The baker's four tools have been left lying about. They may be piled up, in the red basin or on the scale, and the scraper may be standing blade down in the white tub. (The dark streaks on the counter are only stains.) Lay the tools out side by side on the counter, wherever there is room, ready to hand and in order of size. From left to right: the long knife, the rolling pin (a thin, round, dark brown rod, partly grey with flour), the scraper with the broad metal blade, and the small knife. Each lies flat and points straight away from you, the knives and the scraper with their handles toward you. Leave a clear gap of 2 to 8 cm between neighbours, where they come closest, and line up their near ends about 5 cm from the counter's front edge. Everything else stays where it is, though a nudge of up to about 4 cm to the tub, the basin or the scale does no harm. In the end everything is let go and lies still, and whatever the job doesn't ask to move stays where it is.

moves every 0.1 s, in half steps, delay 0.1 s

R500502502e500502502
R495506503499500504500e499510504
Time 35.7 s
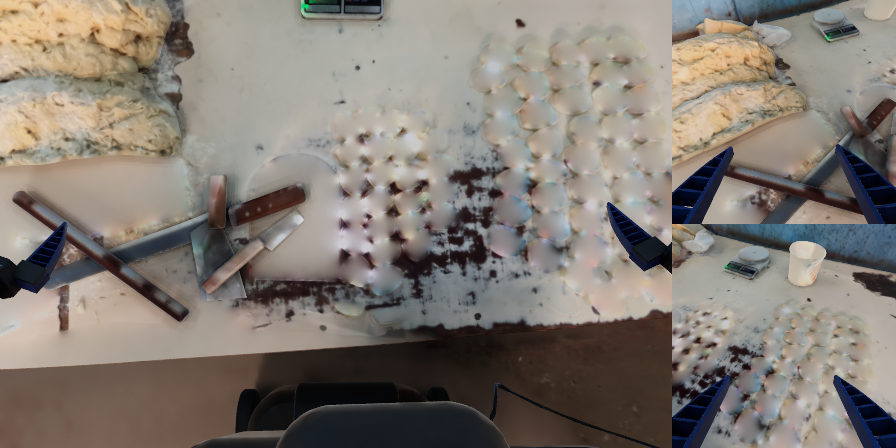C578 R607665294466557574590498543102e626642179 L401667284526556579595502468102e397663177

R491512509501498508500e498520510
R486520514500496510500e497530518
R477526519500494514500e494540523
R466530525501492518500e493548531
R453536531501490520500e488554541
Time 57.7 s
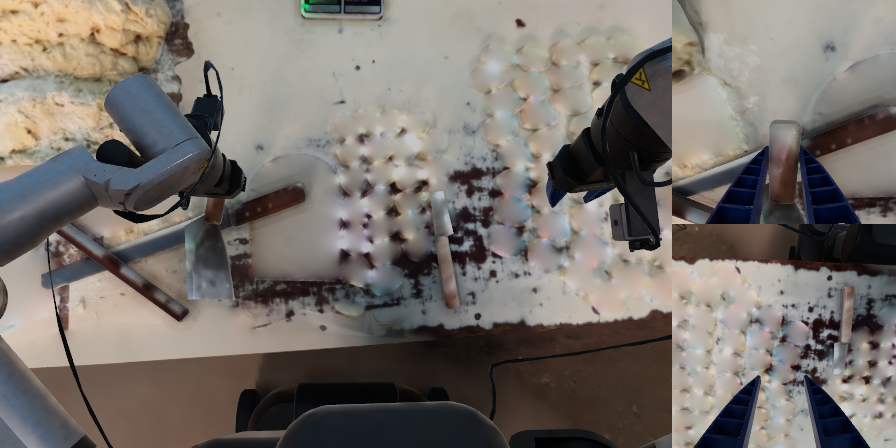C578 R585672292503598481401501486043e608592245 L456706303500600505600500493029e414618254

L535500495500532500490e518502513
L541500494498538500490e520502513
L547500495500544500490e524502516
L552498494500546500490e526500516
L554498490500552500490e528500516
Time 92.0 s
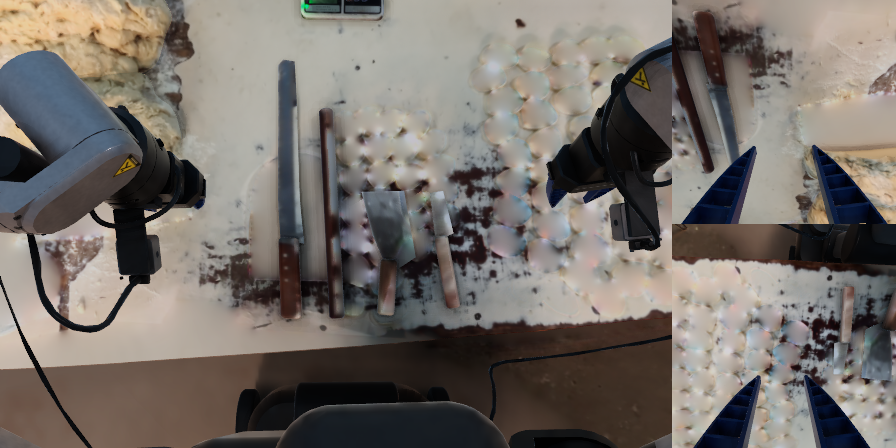C578 R585672292503598481401501486043e608592245 L448673289500600500400500492056e406598239

hold
hold
hold
hold
hold
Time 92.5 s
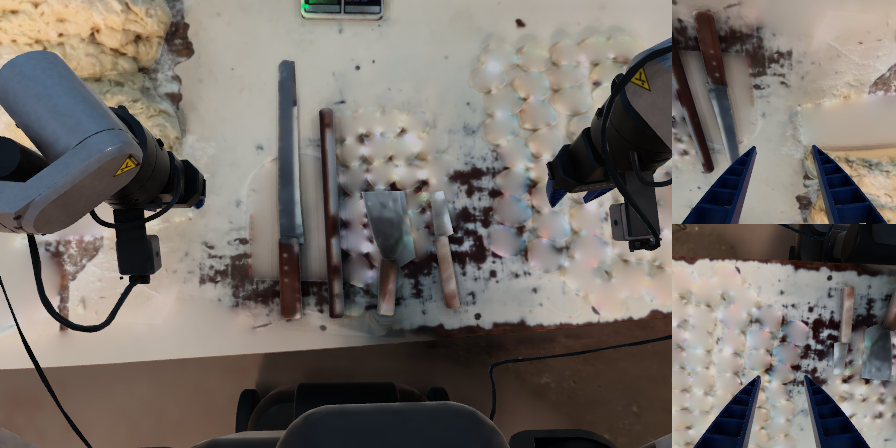C578 R585672292503598481401501486043e608592245 L448673289500600500400500492056e406598239

done
